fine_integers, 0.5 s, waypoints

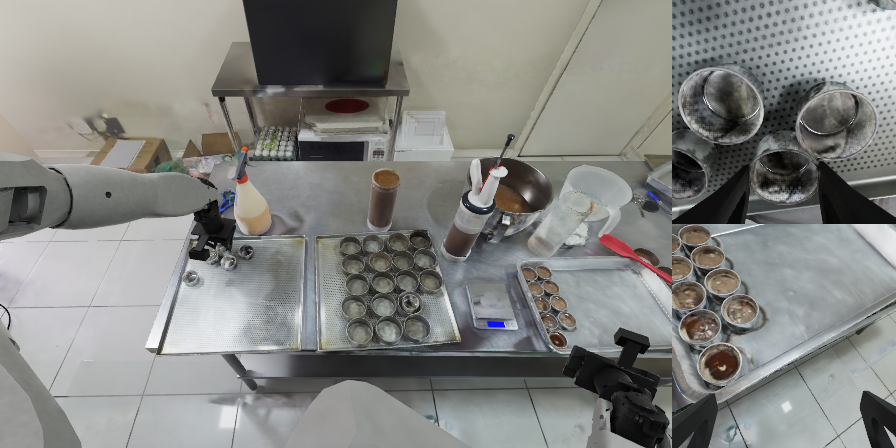R 593 -280 99, 77 -7 -63, 3 -99 15, 89. L 416 653 36, -1 0 -100, -37 93 0, 41. Base. Head 31 51. Camera 121 81 825, 53 33 -78, 53 -85 0
59256,-28010,9919,27289,1422,12880,8944,41589,65339,3628,5906,-30763,42,4120,0,0,0,5474,8950

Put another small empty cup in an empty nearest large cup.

59262,-28001,9915,27267,1429,13012,8946,41785,62570,7821,5907,-30764,43,3867,0,0,1,5473,8930
